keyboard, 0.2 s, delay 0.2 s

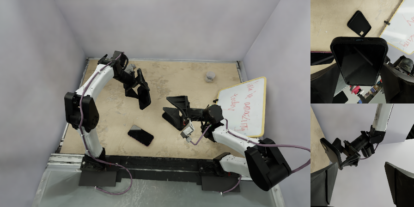R 50 631 344, -99 -13 2, 13 -99 1, 87. L -73 718 472, 67 74 2, 72 -66 23, 75. Camera 910, -1 87 49, 100 1 0

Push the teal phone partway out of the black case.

R> a12 w1 L> d6 r10 s7 i1 e2 l3 x41
